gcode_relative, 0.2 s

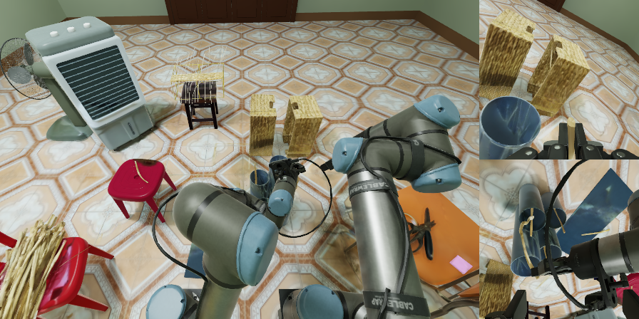R 370 -290 767, 26 38 -89, -60 78 16, 87. L 528 -221 573, 88 -32 -36, -12 -87 48, 9. Camera -79 -6 1315, 65 2 -76, 1 -100 -2

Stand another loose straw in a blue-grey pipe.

T1 G91 G1 X0.0 Y0.0 Z0.0 A0.0 B0.0 C0.0 S87.6
T2 G91 G1 X-0.9 Y12.2 Z-51.2 A-0.1 B-0.1 C0.0 S0.0
